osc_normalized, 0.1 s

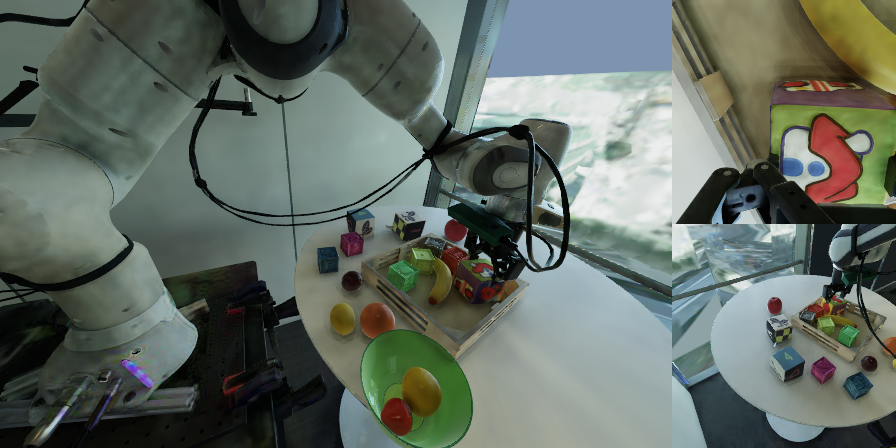R 725 -107 62, 1 0 -100, 19 98 0, 69. Camera 226 -364 427, 33 81 -48, 93 -36 2

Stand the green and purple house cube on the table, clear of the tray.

[-0.002, 0.000, 0.049, 0.000, 0.000, 0.000, 0.35]
